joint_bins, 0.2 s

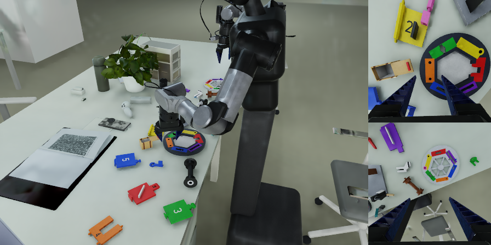R joints 30 -78 -36 -108 -86 88 -65, 198 -516 218, 7 1 -100, -42 -91 -4, 103. L joints -23 37 -28 -105 42 84 111, 335 159 42, 13 -23 -97, -87 -49 0, 69. Camera -52 1177 834, 25 -80 -54, -96 -29 0

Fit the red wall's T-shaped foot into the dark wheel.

128 128 128 128 128 128 128 255 128 126 126 134 126 124 130 170
